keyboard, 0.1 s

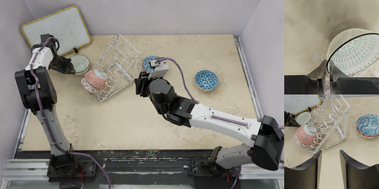R 2 701 456, -37 23 90, 91 26 31, 34. L -354 906 635, 5 95 30, 38 -30 88, 4. Camera 963, 1 87 48, 100 -1 0

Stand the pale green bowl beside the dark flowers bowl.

L> r7 s1 x4
